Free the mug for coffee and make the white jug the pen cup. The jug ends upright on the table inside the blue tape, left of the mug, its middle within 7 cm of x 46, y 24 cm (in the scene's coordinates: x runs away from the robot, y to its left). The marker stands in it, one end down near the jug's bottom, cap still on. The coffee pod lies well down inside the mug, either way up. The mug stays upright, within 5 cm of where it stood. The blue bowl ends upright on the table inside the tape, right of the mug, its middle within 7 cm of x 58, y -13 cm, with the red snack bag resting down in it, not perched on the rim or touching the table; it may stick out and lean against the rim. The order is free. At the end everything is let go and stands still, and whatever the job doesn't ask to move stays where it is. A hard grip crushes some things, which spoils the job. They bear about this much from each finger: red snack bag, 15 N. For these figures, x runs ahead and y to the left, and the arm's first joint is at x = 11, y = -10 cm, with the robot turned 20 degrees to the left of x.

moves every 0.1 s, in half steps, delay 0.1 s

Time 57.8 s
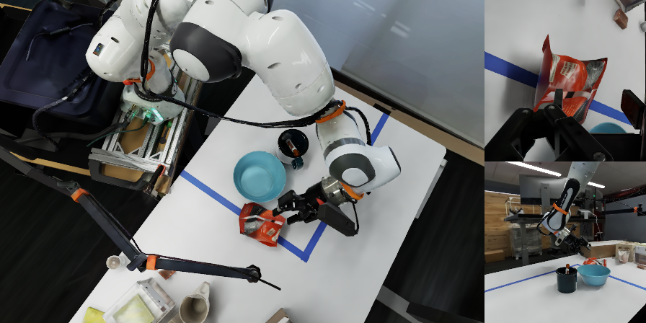C573 R527717274428562468430436532068e493601343

R529556514493512525516
R521550501501508509507
R513534494504506501500
R508524494507506498500
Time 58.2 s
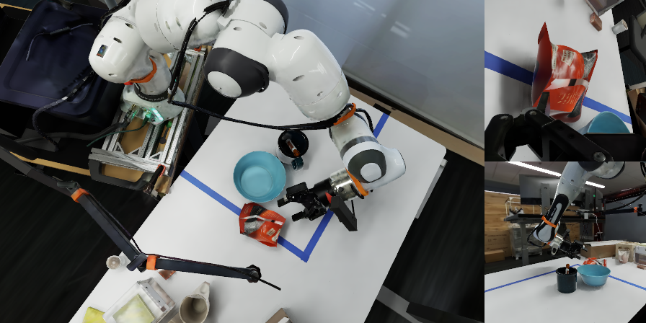C573 R529721277418548467442428539088e502616344

R508524501507506498500
R506526506509504499500
R504524506509502499500
R503518503506500500500
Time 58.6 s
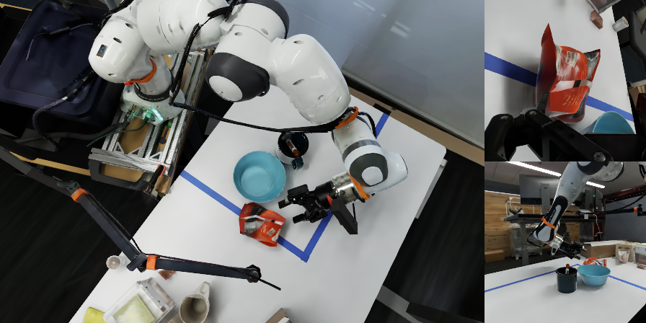C573 R530722276418548470443429540088e502618344

R501508503
hold
R501496503
R501494503
